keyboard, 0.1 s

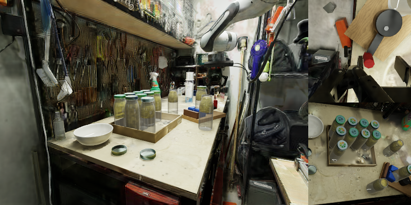R 361 119 916, 1 100 -3, -93 2 37, 53. Camera 262, 0 19 98, 100 1 0

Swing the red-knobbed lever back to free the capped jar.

> d4 f9 w3 q3
